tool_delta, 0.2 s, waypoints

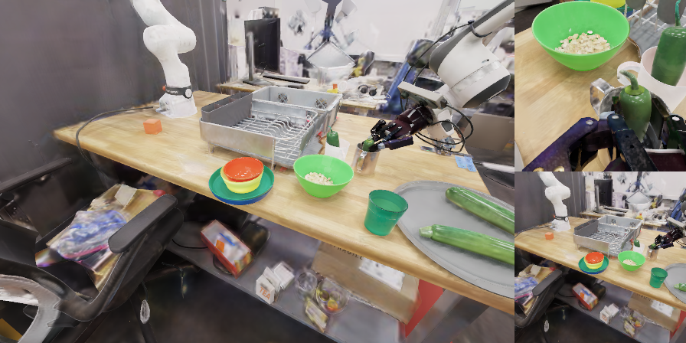R 344 299 617, -84 51 -16, -20 -2 98, 31. Camera 390, 1 54 84, 100 -1 0

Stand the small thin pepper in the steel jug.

R509502499499505497499
